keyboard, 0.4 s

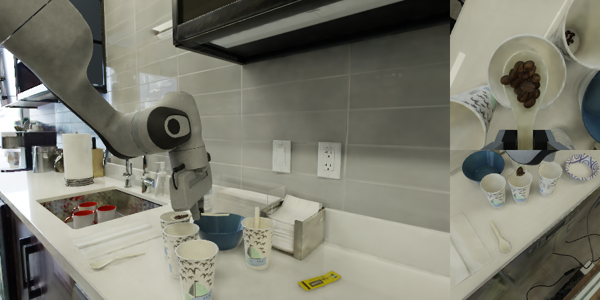R -66 208 604, 16 99 -3, 20 -1 98, 12. Camera 367, 0 9 100, 100 0 0

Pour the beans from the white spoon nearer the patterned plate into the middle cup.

> d1 r1 s1 x4
